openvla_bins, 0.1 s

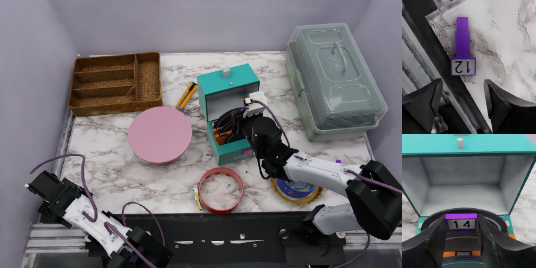R 120 -71 923, -29 -76 58, 96 -26 14, 37. L -401 235 911, -46 21 86, 44 -79 43, 55. Camera 956, -1 -48 -88

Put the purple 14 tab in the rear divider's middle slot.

128 129 129 127 128 128 161 128 128 128 128 128 128 175
